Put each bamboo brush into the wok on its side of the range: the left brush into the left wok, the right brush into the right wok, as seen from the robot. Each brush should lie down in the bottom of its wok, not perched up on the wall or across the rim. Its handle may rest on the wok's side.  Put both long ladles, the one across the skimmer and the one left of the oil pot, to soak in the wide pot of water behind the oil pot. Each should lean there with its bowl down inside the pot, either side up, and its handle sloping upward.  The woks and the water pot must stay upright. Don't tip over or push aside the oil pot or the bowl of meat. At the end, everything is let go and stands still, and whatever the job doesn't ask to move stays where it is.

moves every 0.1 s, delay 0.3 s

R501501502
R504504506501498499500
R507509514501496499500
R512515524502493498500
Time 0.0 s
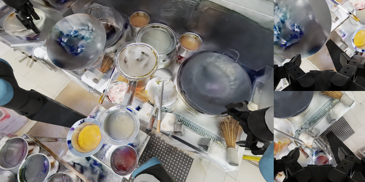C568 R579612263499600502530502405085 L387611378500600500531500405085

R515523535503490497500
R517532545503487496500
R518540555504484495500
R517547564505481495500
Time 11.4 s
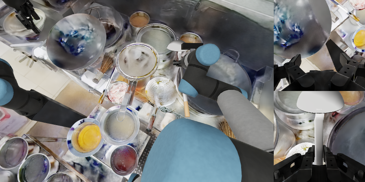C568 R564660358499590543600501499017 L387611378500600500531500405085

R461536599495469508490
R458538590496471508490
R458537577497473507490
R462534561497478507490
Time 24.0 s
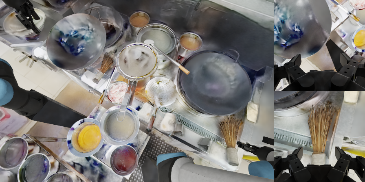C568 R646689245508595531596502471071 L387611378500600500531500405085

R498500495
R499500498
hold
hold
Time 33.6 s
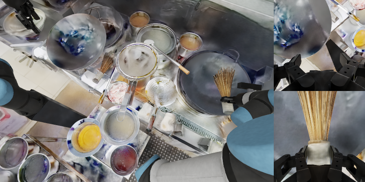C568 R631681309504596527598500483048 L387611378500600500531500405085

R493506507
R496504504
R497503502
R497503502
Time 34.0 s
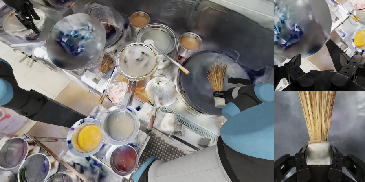C568 R626685317503596529599501484048 L387611378500600500531500405085

R498502501
hold
hold
hold
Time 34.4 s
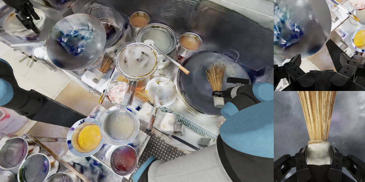C568 R626685318503596529599501485048 L387611378500600500531500405085

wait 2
R501505500
R502511500
R502516501
R502518501
R502519501
R502518501
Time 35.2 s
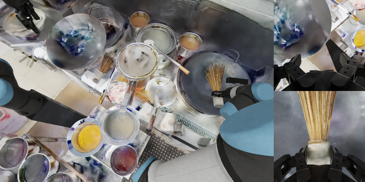C568 R625687318503596529599501485048 L387611378500600500531500405085

R502516501
R502515501
R501513501
R501512501
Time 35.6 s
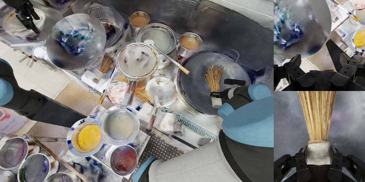C568 R626691318503596529599502485048 L387611378500600500531500405085

R501511501
R501510501
R501509501
R501508501
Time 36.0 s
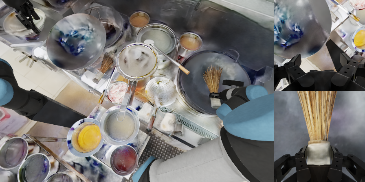C568 R626694319503596529599502485048 L387611378500600500531500405085

R501507500
R500507500
R500506500
R500506500
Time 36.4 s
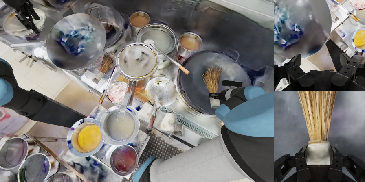C568 R626696319503596529599502485048 L387611378500600500531500405085

R500505500
R500505500
R500505500
R500505500
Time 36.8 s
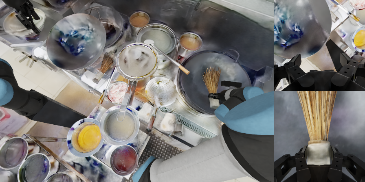C568 R626698319503596529599501485048 L387611378500600500531500405085

R500505501
R500504501
R500504501
R501504500
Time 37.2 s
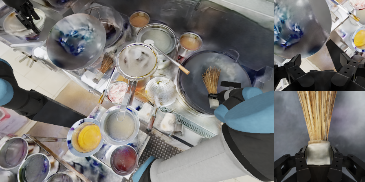C568 R626699319503596529599501485048 L387611378500600500531500405085

R501504500
R501504500
R501503500
R500503500
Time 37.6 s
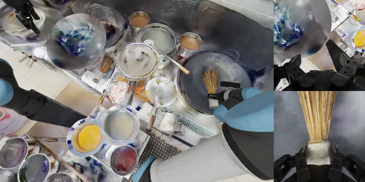C568 R626700319503596529599502485048 L387611378500600500531500405085

hold
hold
hold
hold
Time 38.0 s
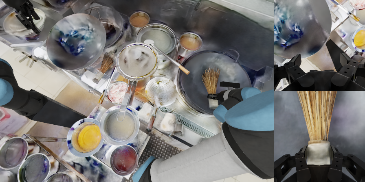C568 R626701319503596529599502485048 L387611378500600500531500405085

hold
R500500500500500499522
R500500500499500499522
R500499500499500499522
R500499499499500500522
R500494499500500500515
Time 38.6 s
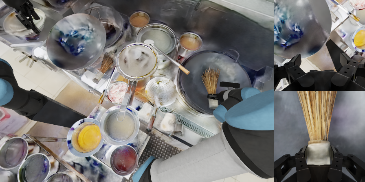C568 R627701319503596529599501485048 L387611378500600500531500405085

R500488499
R500477498
R500467497
R499453492
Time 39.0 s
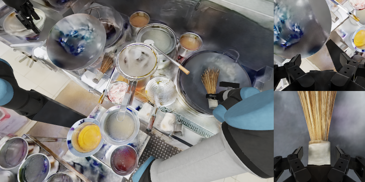C568 R626701319504596528599501485070 L387611378500600500531500405085

R498442487
R496433480
R495427475
R493426469
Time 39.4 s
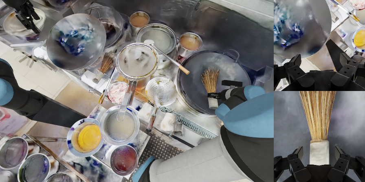C568 R626694318504596528599501485070 L387611378500600500531500405085

R492426465
R494443471
R496461479
R497477487
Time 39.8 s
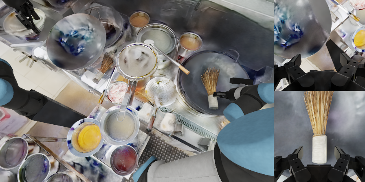C568 R625678313504596528599501485070 L387611378500600500531500405085

R499488493
R499493496
R500496498
R500498499
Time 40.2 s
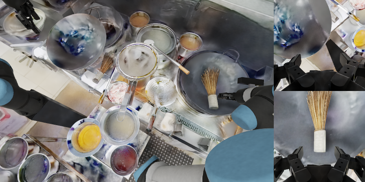C568 R624667308504596528599501485070 L387611378500600500531500405085

hold
hold
hold
hold
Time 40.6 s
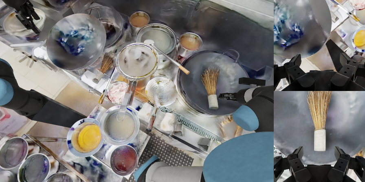C568 R624666307504596529599501485070 L387611378500600500531500405085

L501501500
L506505500501499500500
L513510501501497500500
L522517501502496500500
L531525500503494500500
L540533499504492500500
L548541496504490500500
L555548492505488499500
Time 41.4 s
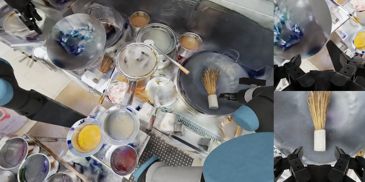C568 R624666307504596529599501485070 L389612378501600501532501405085

L561554487506486498500
L565560481506485497500
L567564475507484496500
L567568468507483495500
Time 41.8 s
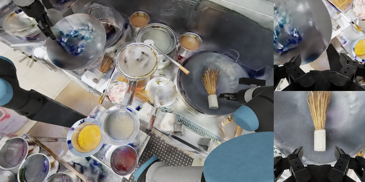C568 R624666307504596529599501485070 L401622377501600505540504408085

L565571460507482494500
L562573453506481493500
L557574447506480491500
L551573441505480490500
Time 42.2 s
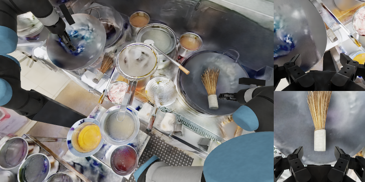C568 R624666307504596529599501485070 L417636372503599510551507415085

L544572437504479488500
L537569434504479487500
L529566433502479486500
L521562432501480486500
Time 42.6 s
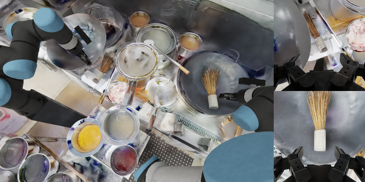C568 R624666307504596529599501485070 L431654360508598516565507424085

L514557434500480485500
L507552436499481485500
L501546439498481485500
L496541443497482485500
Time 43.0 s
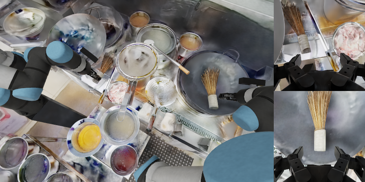C568 R624666307504596529599501485070 L439670344515597520578501437085

L492535448496483486500
L490530453495485486500
L488524459494486487500
L487519464494487488500
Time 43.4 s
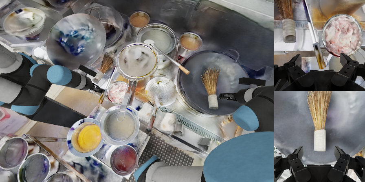C568 R624666307504596529599501485070 L441682329524595522586490450085

L487515469494488489500
L488512474494490491500
L490509479495492492500
L492506484496494494500
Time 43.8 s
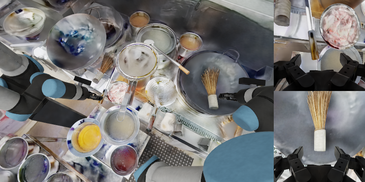C568 R624666307504596529599501485070 L438688318532593521590478462085

L494504489497495495500
L496502494498497497500
L497501497
L498501499
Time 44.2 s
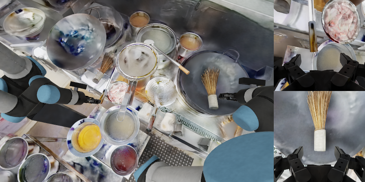C568 R624666307504596529599501485070 L436690313537591519590470469085

hold
hold
hold
hold
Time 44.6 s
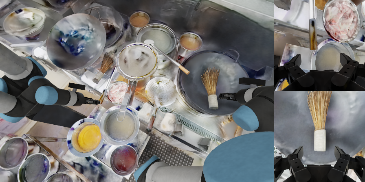C568 R624666307504596529599501485070 L435690311538591519590468472085

hold
hold
L501505503504499499484
L502510506508497498484
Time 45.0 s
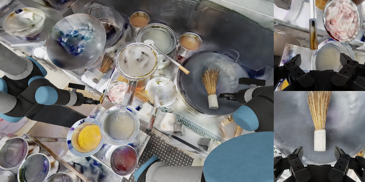C568 R624666307504596529599501485070 L435691311538591519590468472085

L503514510511496497484
L503517511513495496490
L503518513514495495474
L504519513515495495484
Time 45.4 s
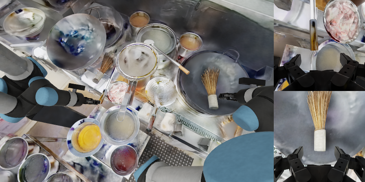C568 R624666307504596529599501485070 L435691312538590520590468472085

L504519514515495495484
L504519513515495495484
L504519513515495495484
L505519512515495495494
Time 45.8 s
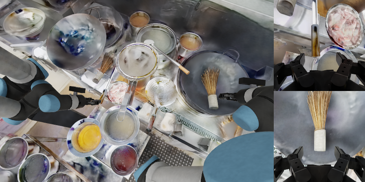C568 R624666307504596529599501485070 L436696315540585533590468472066

L506519512516495494494
L506518511515495495494
L506518511515495495500
L506518511515495495500
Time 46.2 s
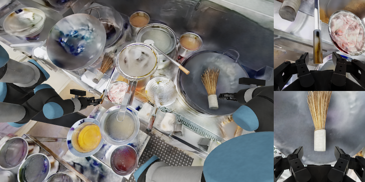C568 R624666307504596529599501485070 L436701318542579545590468472052

L506517511514495495500
L505516510513495495500
L505514509512496496500
L505513508511496496500
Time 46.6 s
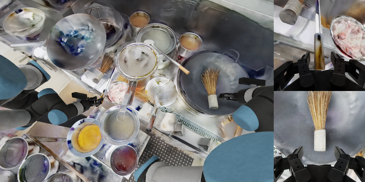C568 R624666307504596529599501485070 L438705321543570557590468472047

L505512507510497497500
L504511506509497497500
L504510506508497497500
L504509505507497498500
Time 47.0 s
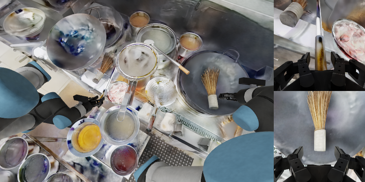C568 R624666307504596529599501485070 L439708324543563564590467472047

L504508505507498498500
L503508504506498498500
L503506503505498498500
L503506503505498499500
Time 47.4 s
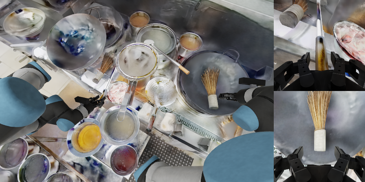C568 R624666307504596529599501485070 L440711325543557570590467472047

L503505503504498499500
L502505502504499499500
L502505502504499499500
L502504503503499499500
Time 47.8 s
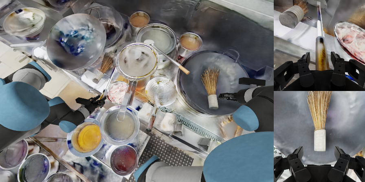C568 R624666307504596529599501485070 L441713326543552574590467471047

L502504502503499499500
L502504502503499499500
L502504502503499499500
L502503502
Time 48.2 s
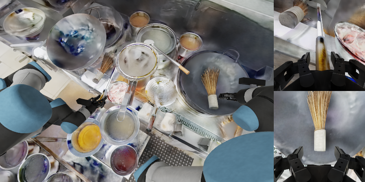C568 R624666307504596529599501485070 L441714327543550576590467471047

L502503502502499499500
L502503502502499499500
L502504502503498499500
L502504502503498499500
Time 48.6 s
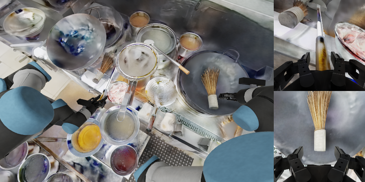C568 R624666307504596529599501485070 L441714327543548577590467471047

L501504502503498499500
L501503502
L501502502
L501501501
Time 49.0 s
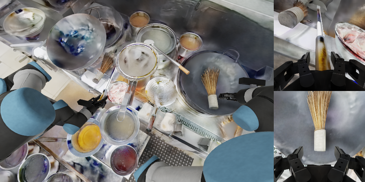C568 R624666307504596529599501485070 L442715328542546578590466471047

L500501501
L500501501500500500460
L500501501500500500460
L500501500500500500460
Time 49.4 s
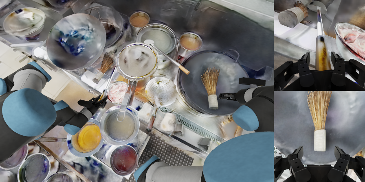C568 R624666307504596529599501485070 L442716328542544579590466471047

hold
L500500500500500500460
L500500500500500500475
L500500500500500500475
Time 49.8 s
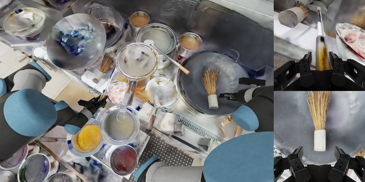C568 R624666307504596529599501485070 L442716328542544579590466472032

L500500500500500500475
L499491501500501501490
L499483502
L498466506501503502490
L497452509501504502490
L496436514502505503490
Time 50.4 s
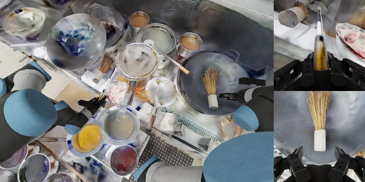C568 R624666307504596529599501485070 L442716328542544579590466471025

L495425518503505504490
L495417522504505505490
L495413525505506506490
L496433521504504505490
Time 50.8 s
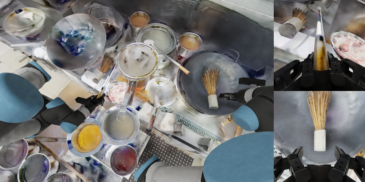C568 R624666307504596529599501485070 L442706330543544579590468469025

L496432523505505505490
L496431525505506505490
L497425528506508506490
L498419531506510507490
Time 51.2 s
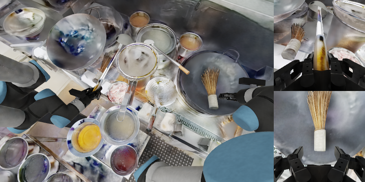C568 R624666307504596529599501485070 L441687335544544578589473464025

L499416534507512507490
L499435528505510505490
L499434529506511505490
L499433531506513505490
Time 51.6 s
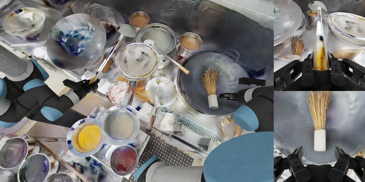C568 R624666307504596529599501485070 L440669341547543577588479458025

L501426534507517505490
L502421537508521505490
L501437530506517504490
L501434532507519504490
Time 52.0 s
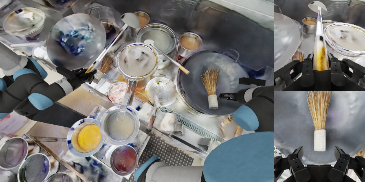C568 R624666307504596529599501485070 L441653348552542574585486449025

L502432534507522503490
L503428535507526503490
L505427536507529502490
L506426535508531501490
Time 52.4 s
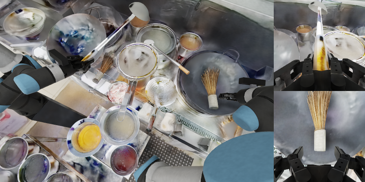C568 R624666307504596529599501485070 L441638355561541568576492436025

L506427534508532500490
L506429533508533499490
L504445524507525499490
L502460516505517498490
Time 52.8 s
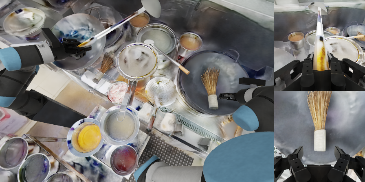C568 R624666307504596529599501485070 L443623363572542554561497421025

L501475509504510498490
L500485505502505499490
L500491502
L500494501
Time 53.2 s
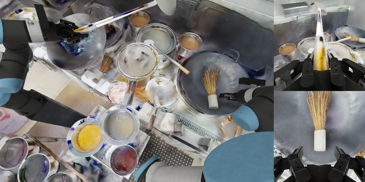C568 R624666307504596529599501485070 L444610370583540539542502409025

L500496500
L500498500
hold
hold
